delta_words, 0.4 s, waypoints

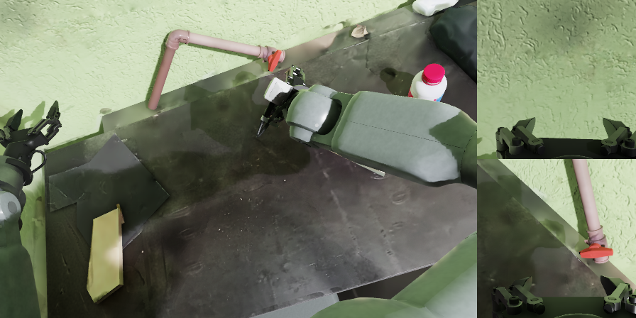R -78 763 517, -28 70 66, 56 -44 70, 88. L -596 600 445, -11 25 96, 99 0 12, 89. Camera 854, -20 89 41, 97 22 0

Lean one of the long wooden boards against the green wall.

R right 99 down 18 near 81 tipnear 18 cw 15 tipleft 10 open 1
